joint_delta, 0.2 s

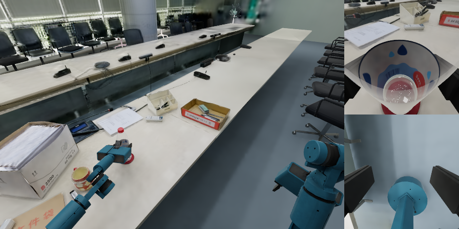R joints 133 -107 92 116 -27 -143 -152, 379 -423 204, 24 0 -97, -68 -72 -17, 72. L joints -102 -95 115 -77 37 28 -41, 723 276 111, 92 -13 -37, -14 -99 0, 72. Torso joints 288. Base. Camera 58 1 797, 82 0 -58, 0 -100 0

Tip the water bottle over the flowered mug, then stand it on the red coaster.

B500500500
